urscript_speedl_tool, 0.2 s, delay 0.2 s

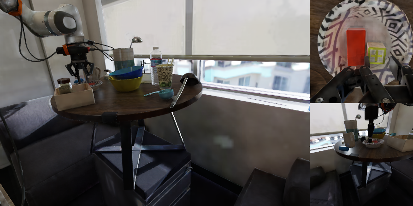R -385 178 855, 0 100 0, -99 0 -14, 38. Camera 228, -2 35 94, 100 6 0

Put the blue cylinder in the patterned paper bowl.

speedl(in_tool([-0.020, 0.016, -0.125, 0.02, 0.02, -0.12]), a=5)
rq_move(144)
